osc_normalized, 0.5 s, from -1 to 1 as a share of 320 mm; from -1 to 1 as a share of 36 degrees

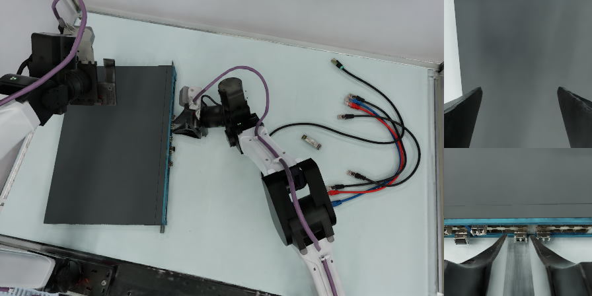R 417 148 23, -20 96 -19, 98 20 -3, 26. L 425 340 137, 59 21 -78, 19 -97 -12, 88. Camera 155 -39 752, 29 7 -95, 20 -98 -1

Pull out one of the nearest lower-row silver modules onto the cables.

[0.007, -0.001, 0.001, 0.001, 0.000, 0.008, 1.00, 0.000, 0.000, 0.000, 0.000, 0.000, 0.000, -1.00]
